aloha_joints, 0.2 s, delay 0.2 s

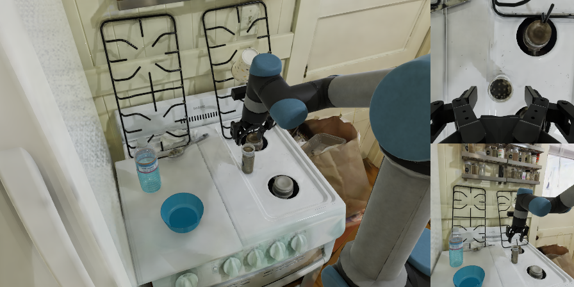R joints -189 -84 118 -134 -90 1, 526 48 143, 16 -3 -99, -17 -98 0, 64. Camera -51 533 815, 62 -39 -68, -53 -85 0
[-3.307, -1.460, 2.060, -2.340, -1.571, 0.010, 0.76]

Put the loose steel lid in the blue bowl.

[-3.312, -1.449, 2.082, -2.372, -1.571, 0.005, 0.76]
